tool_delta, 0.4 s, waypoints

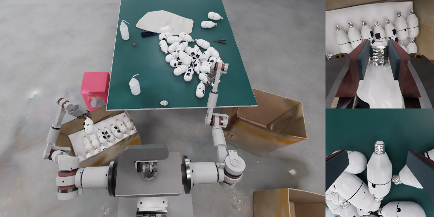R 392 1086 823, 27 91 30, -71 40 -58, 77. L -558 1189 568, 13 98 12, 93 -16 33, 24. Camera 1188, 0 88 48, 100 0 0

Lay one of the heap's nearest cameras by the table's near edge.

R500500500500500500501 L510375575512501496476
